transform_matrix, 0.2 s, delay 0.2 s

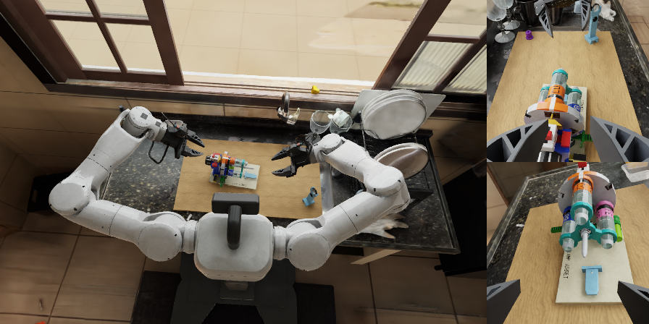R 365 -142 162, -11 87 -47, 97 -2 -25, 75. L 367 162 269, -1 -79 -61, -100 1 0, 43. Camera -178 -25 1209, 47 2 -88, 6 -100 1
right matrix: 0.227 0.968 -0.108 0.365 0.486 -0.016 0.874 -0.142 0.844 -0.251 -0.474 0.162; gripper: 0.075
left matrix: -0.003 -1.000 -0.007 0.367 -0.614 0.007 -0.789 0.162 0.789 0.002 -0.614 0.269; gripper: 0.043

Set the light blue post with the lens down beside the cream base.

right matrix: 0.071 0.987 -0.145 0.342 0.606 0.073 0.792 -0.200 0.792 -0.145 -0.593 0.171; gripper: 0.069
left matrix: -0.002 -1.000 -0.007 0.367 -0.614 0.007 -0.789 0.161 0.789 0.003 -0.614 0.270
